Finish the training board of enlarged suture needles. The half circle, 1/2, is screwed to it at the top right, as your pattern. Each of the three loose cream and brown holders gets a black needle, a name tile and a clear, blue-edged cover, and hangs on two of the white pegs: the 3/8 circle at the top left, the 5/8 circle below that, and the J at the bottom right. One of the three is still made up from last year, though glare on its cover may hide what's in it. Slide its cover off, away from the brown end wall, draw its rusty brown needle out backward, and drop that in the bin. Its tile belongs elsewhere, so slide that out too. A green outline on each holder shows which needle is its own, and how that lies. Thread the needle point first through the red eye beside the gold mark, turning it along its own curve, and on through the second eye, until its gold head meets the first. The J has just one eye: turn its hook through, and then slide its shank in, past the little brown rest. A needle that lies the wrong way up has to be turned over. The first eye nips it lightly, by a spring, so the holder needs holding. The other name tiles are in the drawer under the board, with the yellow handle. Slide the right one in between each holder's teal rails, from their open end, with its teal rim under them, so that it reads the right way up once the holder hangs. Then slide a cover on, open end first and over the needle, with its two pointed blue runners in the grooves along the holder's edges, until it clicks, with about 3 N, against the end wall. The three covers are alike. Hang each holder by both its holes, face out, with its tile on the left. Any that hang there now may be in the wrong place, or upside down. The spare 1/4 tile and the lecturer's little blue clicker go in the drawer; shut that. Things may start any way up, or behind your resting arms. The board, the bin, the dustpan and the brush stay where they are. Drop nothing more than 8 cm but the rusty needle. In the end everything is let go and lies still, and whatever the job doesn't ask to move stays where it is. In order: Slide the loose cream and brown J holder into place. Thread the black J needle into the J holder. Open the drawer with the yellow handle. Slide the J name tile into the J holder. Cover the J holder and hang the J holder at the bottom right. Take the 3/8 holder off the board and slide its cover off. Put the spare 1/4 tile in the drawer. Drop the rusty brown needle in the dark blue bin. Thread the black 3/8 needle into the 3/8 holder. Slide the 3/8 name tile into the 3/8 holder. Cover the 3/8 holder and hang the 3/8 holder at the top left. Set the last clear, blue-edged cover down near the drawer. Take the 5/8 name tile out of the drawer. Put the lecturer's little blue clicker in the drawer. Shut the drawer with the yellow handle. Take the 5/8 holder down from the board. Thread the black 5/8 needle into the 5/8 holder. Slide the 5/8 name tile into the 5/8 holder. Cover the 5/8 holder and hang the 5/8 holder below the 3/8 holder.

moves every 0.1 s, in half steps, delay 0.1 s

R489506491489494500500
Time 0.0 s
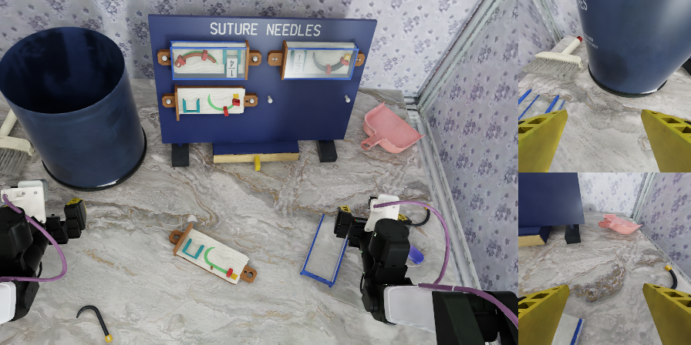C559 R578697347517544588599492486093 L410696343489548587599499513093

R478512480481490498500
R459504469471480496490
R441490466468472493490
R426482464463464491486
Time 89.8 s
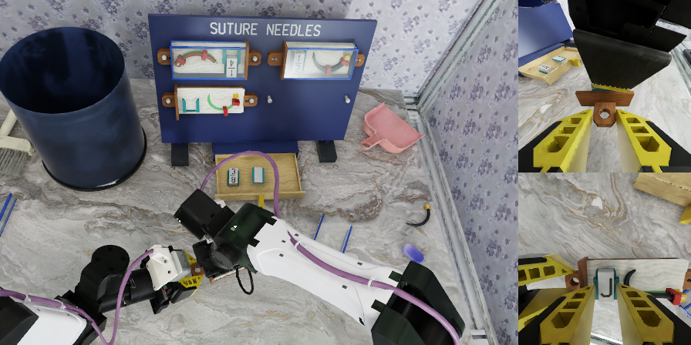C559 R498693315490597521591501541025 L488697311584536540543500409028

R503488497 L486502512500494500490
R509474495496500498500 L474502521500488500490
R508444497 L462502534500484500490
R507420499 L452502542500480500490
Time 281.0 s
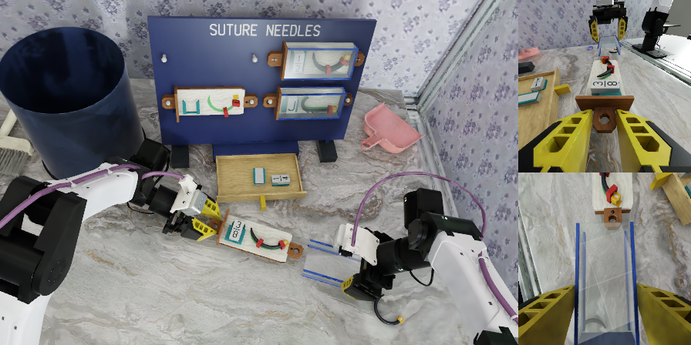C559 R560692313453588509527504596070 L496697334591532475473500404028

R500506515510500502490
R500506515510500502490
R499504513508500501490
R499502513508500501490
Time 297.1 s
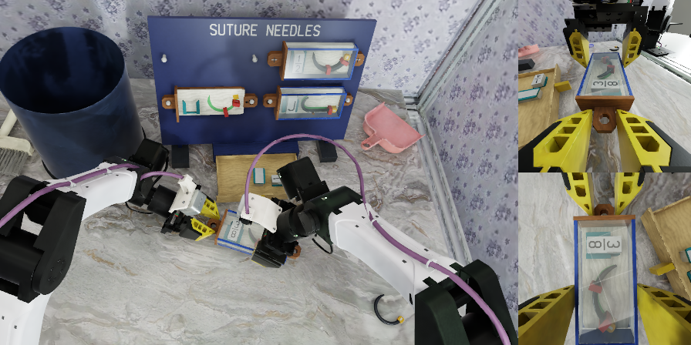C559 R518695328458590512528500596070 L495698334591533475474499403028

R497490497504500506490 L501492498
R497490497504500506490 L500492500
R496490500504498506490 L499492502
R494490504504498506490 L498494504
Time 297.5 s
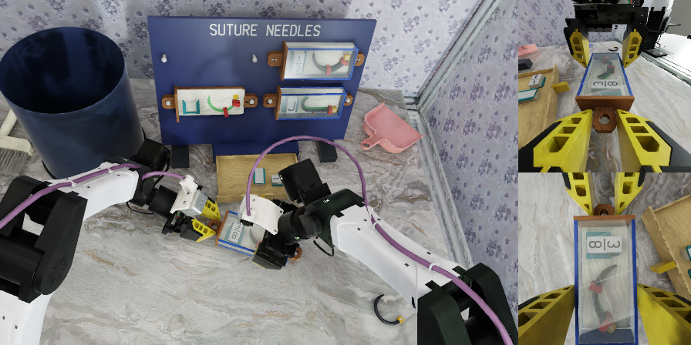C559 R518695327457589513529500596070 L496698334591533474473499404028

R494492504502498505490 L497496503
R493492501 L497496503
R495492502 L497496503
R494492504 L497496503
R494494504 L497498503
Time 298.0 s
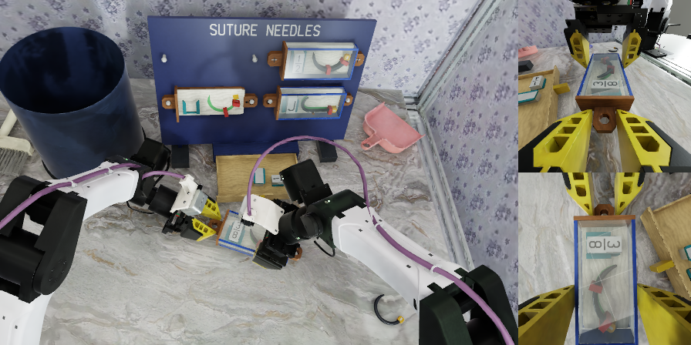C559 R518695327457589513529500596070 L496697334591533474473499404028

R492494503 L497498503
R495496502
R495496502
R496496500
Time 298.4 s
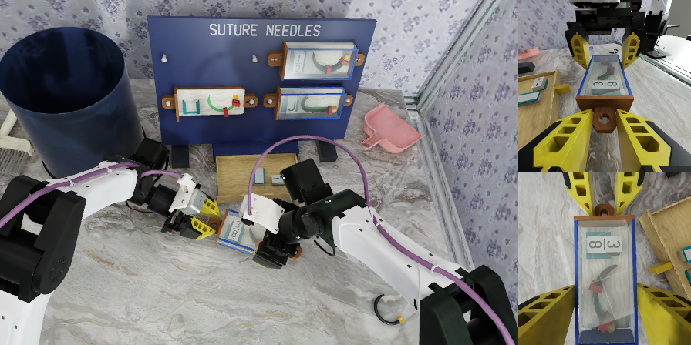C559 R518695328456589514528499596070 L495697334591531474473500404028

R496498498
R496498498 L500504500
L500504500
L500504500
L500504500
L500504500
L500504500
L500504500501498503519
L500504500501500503519
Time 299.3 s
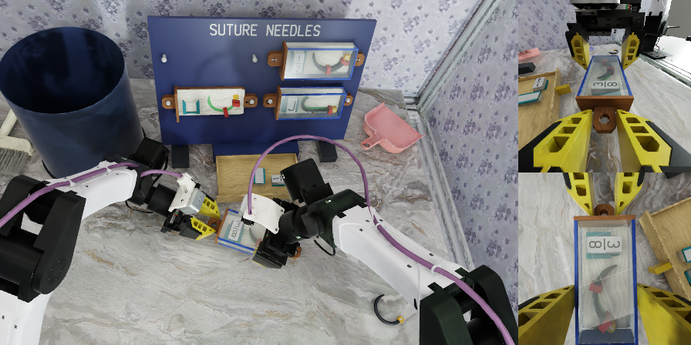C559 R517694328454588513528500596070 L495696334592530474473500404032

L500508500500498504515
R508504501 L498514499501498509500
R508504501 L498514499501498509500
R508504501 L498514499501498509500
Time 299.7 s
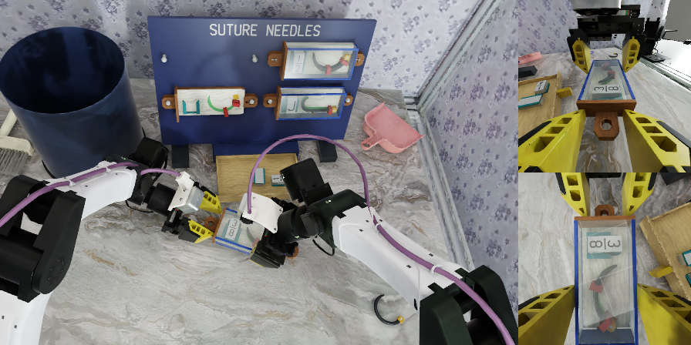C559 R516694328453587513528501596070 L495695334592528474473500404046

R508504501 L498514499501498509500
R508504501 L499514497501498509500
R508504501 L498514499501500507500
R508502501 L499512497503500508500
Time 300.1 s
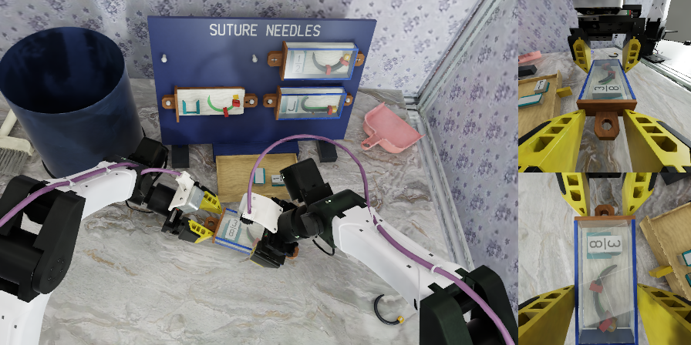C559 R517694328453587513528500596070 L495695334592528474473499404046

R506502501 L498510499503500508500
R506502501 L498508499502500505500
R506502502 L498504499
R506502502
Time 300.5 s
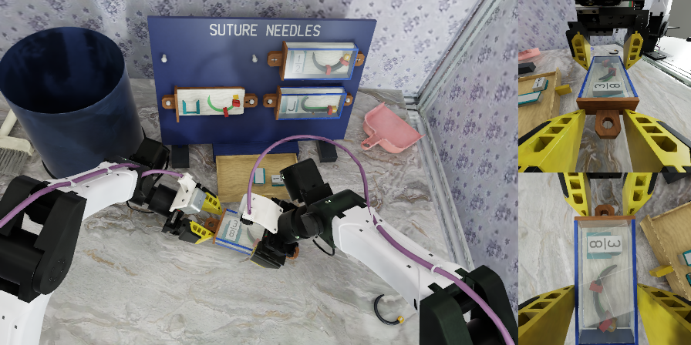C559 R517694327454588513527500596070 L496697334592531474473499404046

R506502502
R506502502
R504502502
R524494495 L490480498498500499500
R541486489497504497490 L484462497496500500500
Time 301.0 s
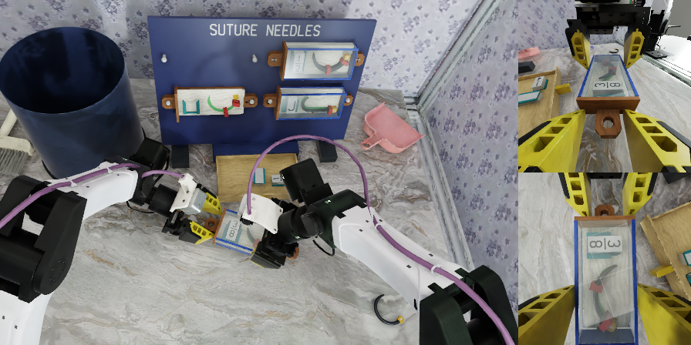C559 R517694327454588513527500596070 L496697334591531475473499404046

R551472498506502496490 L469450487496496505500
R552466505511502494490 L456440481499494506500
R524452541529498493490 L435446453502488512500
R496440576546498489490 L416462425497482518500
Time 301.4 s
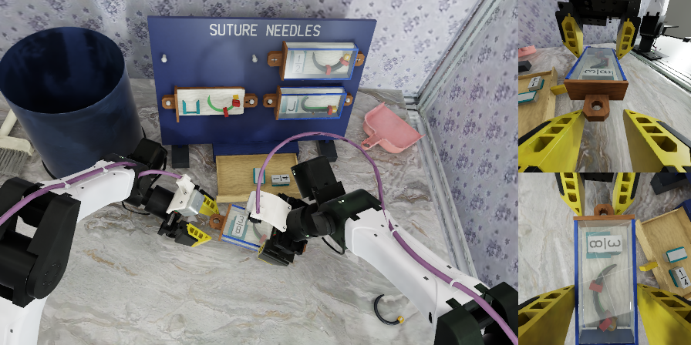C559 R519687327451586517522494597070 L492692330591534475474499404047

R476416622568502488490 L404484405487476525507
R476390674590512488490 L400500399479474530507
R480368722608522491490 L385518386463468541509
R481348759623530496490 L368536366448462550505
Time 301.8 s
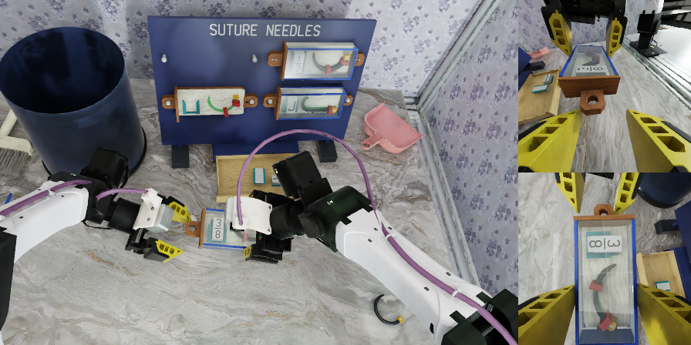C559 R509679328448583521503478597070 L479687321590541487485503401055

R474344752624524500490 L354530368443456552510
R458374691604506496490 L342508396456448553507
R454406654588500492490 L331504417459444554511
R451414636583496489490 L330510419454442557508
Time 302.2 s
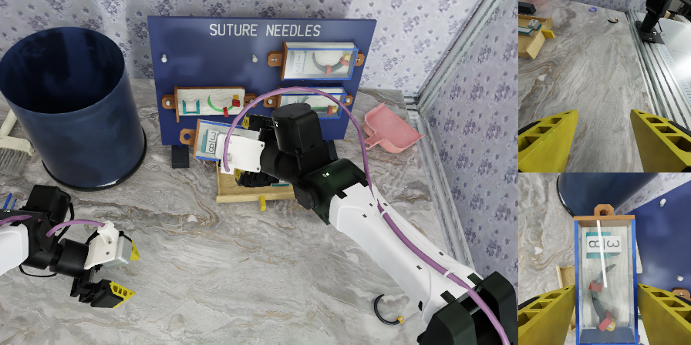C559 R504657361449557564509429570070 L457690303579561498510482402067

R456414618576496491490 L325514441454440557513
R463410608572496494490 L323516455456440557509
R472420590562498496490 L325512487457440556509
R479434580554500497490 L325502519461438555505
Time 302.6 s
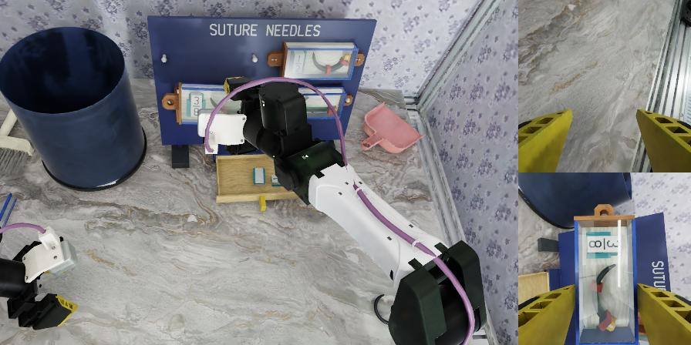C559 R495648376446539575500411546070 L429693298558581510548475416082

R488454564542504498490 L333500551461434551500
R494466554533504499490 L341506563460428548500
R504478543523506501490 L359508575462428543500
R507482535518508503490 L372506582470428539500
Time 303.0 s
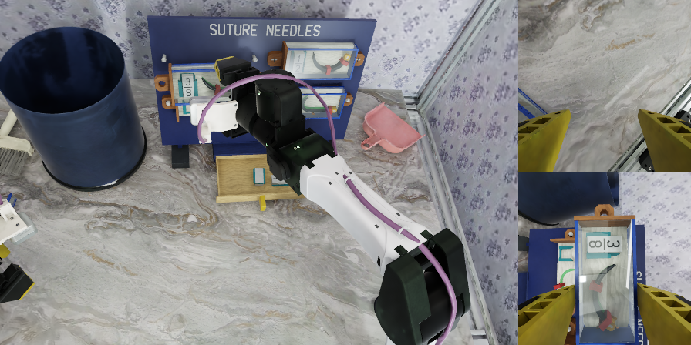C559 R492642382444529578495405531070 L405693308533594509576479438085

R508486532515508506490 L390504586476434536500
R510488533512510507490 L406502584480442531500
R508490532512510507490 L421500579484450528500
R511490531510510507490 L436500575485456524500
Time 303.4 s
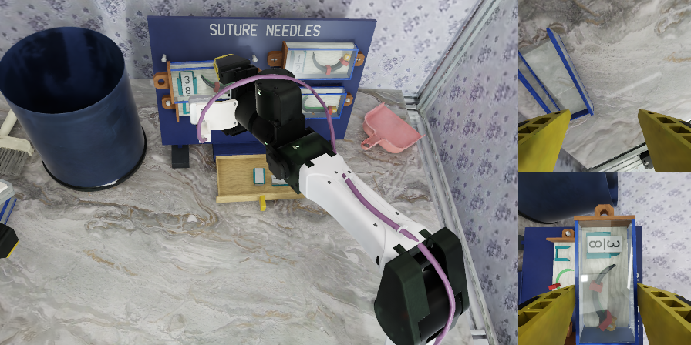C559 R492642382444527578494404529070 L389694322516599506592487463085

R510490528510508507490 L447500569485460520500
R509486519508508506490 L453502565484464517500
R505482513508506506490 L456502557483466515500
R506482507507504505490 L462504549484468513500
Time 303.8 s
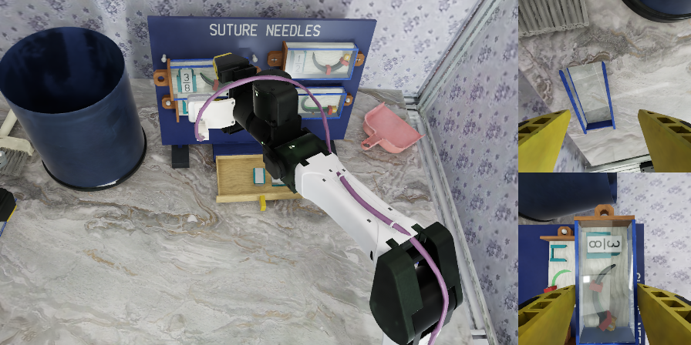C559 R491642385445524580496404526070 L382694337506600505597495478085

R505488504 L470504531485472511500
R504498502 L476504516488476508500
R504502502 L483504499489480506500
R502504501 L486502492490486504500
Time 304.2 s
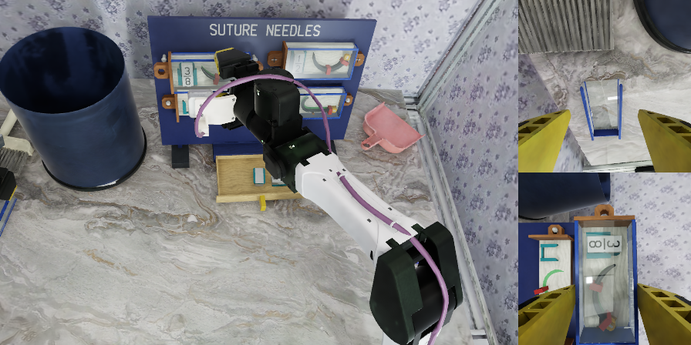C559 R492640386446521582498403523070 L379694345502600503599499487085

R501504498 L489504491490488502500
R501504498 L490504493492492503500
R499504497 L490506493492492503500
R499504497 L490506493492492503500
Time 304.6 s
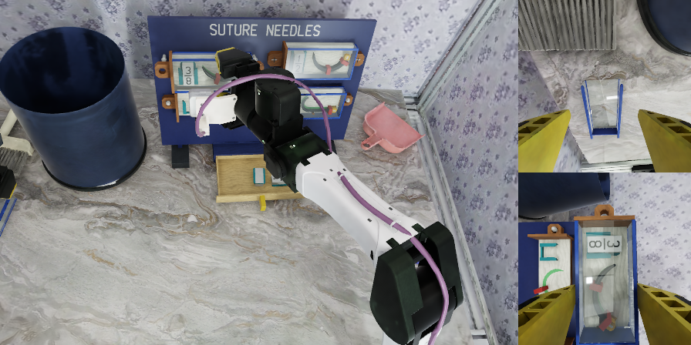C559 R492640386446521582498403523070 L378694345502600502599499490085

R499504497 L490506493495494502500
R499504497 L493502495495496502500
R501504498 L495500496
R501504498 L496500498
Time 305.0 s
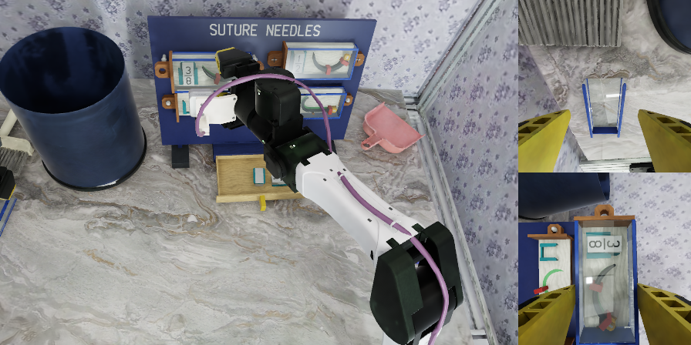C559 R492640386446521582498403523070 L378695344500600499600499492085

R501504498
R501504498
R499504497
R501504498
R501504498
R500504500
R500504500
R498504499
R501504498
R499504497
R500504500
R500504500
hold
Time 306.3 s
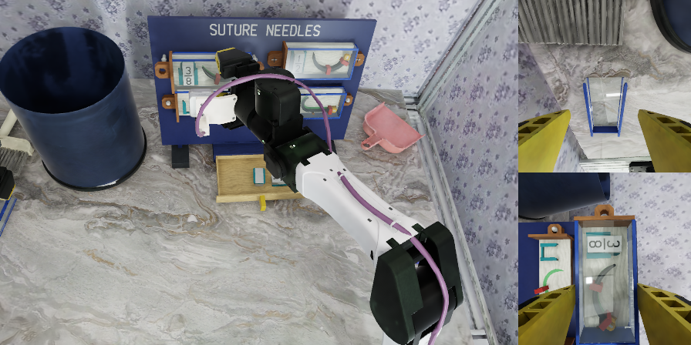C559 R492640386446521582498403524070 L377695344500600498600500493085

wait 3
R499504508
R498508519
R497510527
R496512535
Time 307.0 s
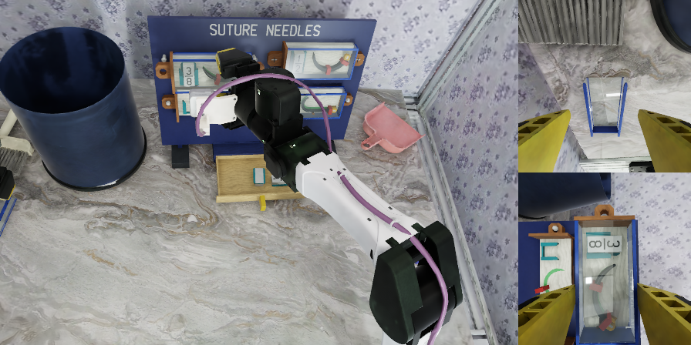C559 R492641387447521582498403524070 L377695344500600498600500493085

R496510531
R494506525
R492500514
R491496507
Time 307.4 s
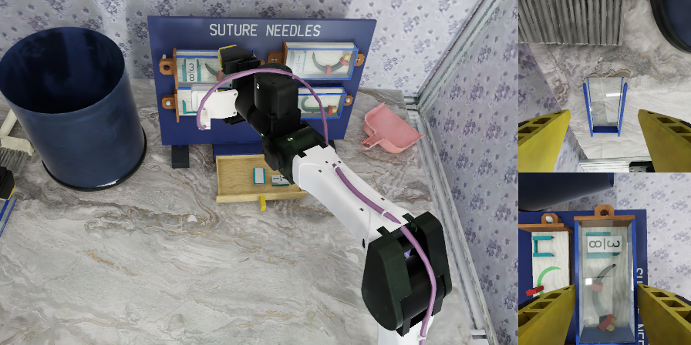C559 R493643391448522583498403525070 L377695344500600498600500493085

R490494502
R490496502
R490494502
R493498501
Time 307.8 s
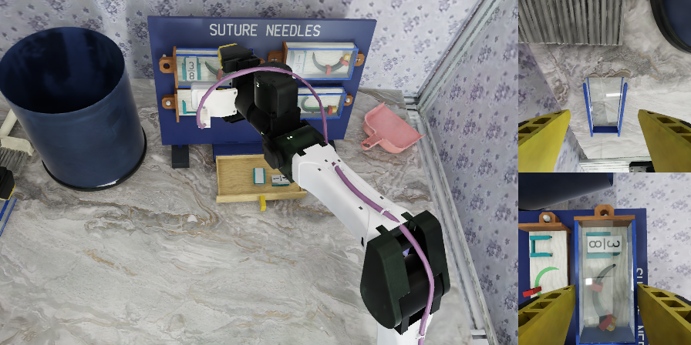C559 R493643392448522583498403525070 L377695344500600498600500493085

R494500499
hold
hold
hold
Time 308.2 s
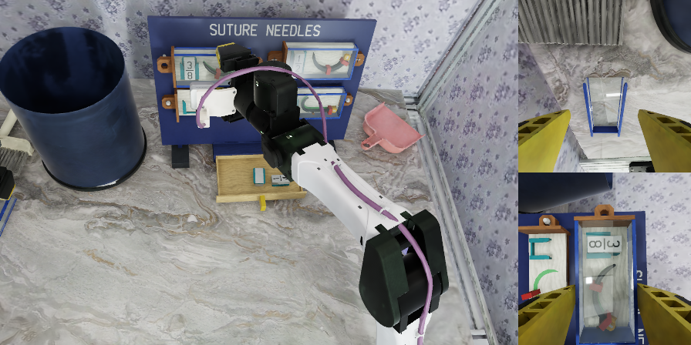C559 R492643392447522582498403525070 L377695344500600498600500493085

hold
hold
R498496504
R498494506
R498496504
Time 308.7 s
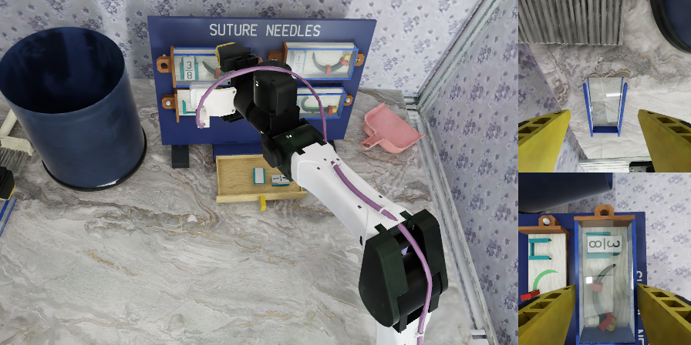C559 R492642392447521582498403524070 L377695344500600498600500493085

hold
R500506500
R501506498
R501506498
R500506500
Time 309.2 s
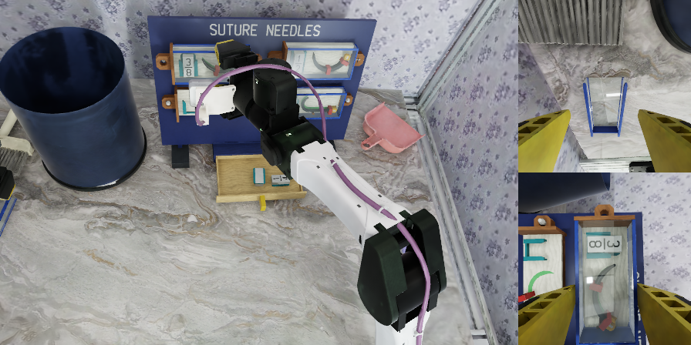C559 R491642393446521582498403523070 L377695344500600498600500493085

R500504500
hold
hold
hold
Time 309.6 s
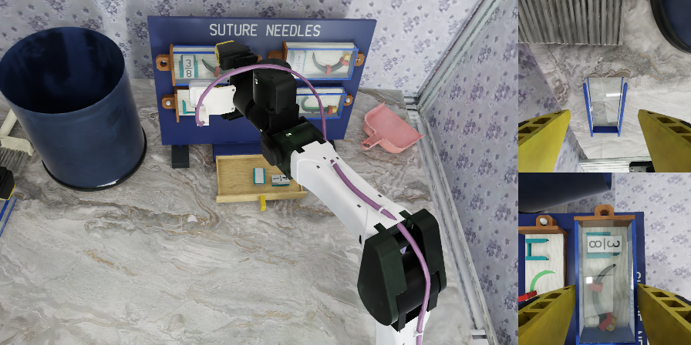C559 R491642393447522582498403524070 L377695344500600498600500493085

hold
R500506504
R501508509
R501506507
R502500505
R503500503
R503502503
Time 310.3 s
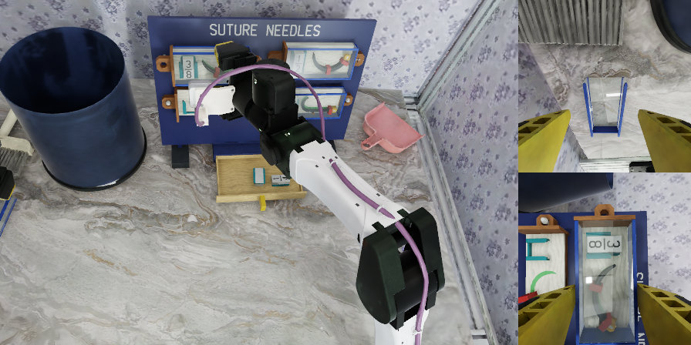C559 R491643393446522582498403524070 L377695344500600498600500493085

R503502503
R503502503
R503500503
R503502503
R501502503
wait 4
